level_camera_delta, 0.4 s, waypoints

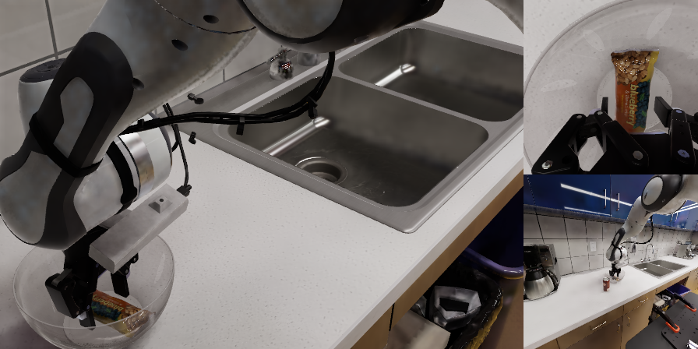R -207 637 649, 3 100 1, -50 3 -86, 63. Camera 659, 0 55 83, 100 0 0

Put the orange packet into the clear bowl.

R497501498499501504501
